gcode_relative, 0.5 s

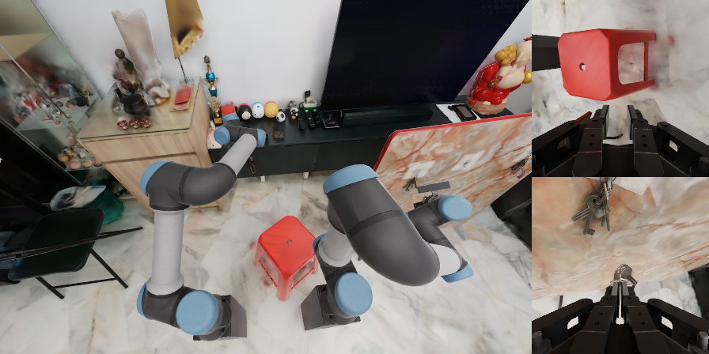R 297 -679 398, 47 -45 -76, -14 -89 44, 2. L 648 52 313, -42 -27 -86, 76 41 -50, 21. Camera -91 23 1173, 62 -4 -79, -9 -100 -3

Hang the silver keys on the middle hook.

T1 G91 G1 X26.0 Y-110.6 Z43.1 A-11.7 B-17.4 C-2.0 S0.0
T2 G91 G1 X3.5 Y11.0 Z7.4 A0.0 B0.0 C0.0 S20.7
